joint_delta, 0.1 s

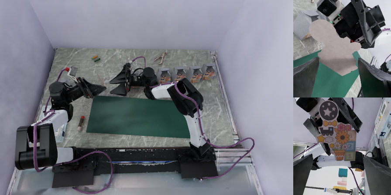R joints 35 125 70 64 -55 98, 322 109 205, 1 100 9, -1 9 -100, 87. L joints 3 77 28 46 58 -43, 318 165 209, 58 -82 -2, -56 -42 72, 68. Camera -160 24 952, 48 -9 -87, -8 -100 6

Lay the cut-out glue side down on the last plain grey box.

R503502518519523505501 L506487500521506487490
